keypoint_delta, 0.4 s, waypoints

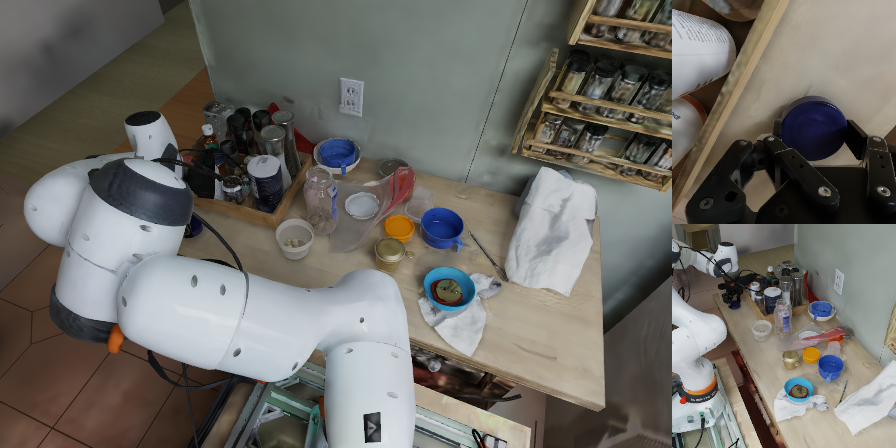R -389 834 687, 0 100 0, 17 0 -99, 64. Camera 854, 0 77 64, 100 0 0

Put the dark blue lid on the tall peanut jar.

R526420480508501461495501539
